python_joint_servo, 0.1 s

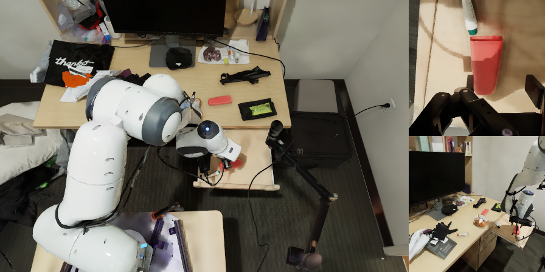R joints -25 44 -8 -128 57 186 -9, 363 -388 -7, 7 -26 -96, 98 21 1, 64. Camera -67 -272 1080, 45 -2 -89, -4 -100 0
arm.servo_j([-0.442, 0.764, -0.142, -2.234, 1.003, 3.252, -0.164])
arm.gripper.move(0.064)

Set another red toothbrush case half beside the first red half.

arm.servo_j([-0.490, 0.753, -0.104, -2.257, 1.006, 3.304, -0.188])
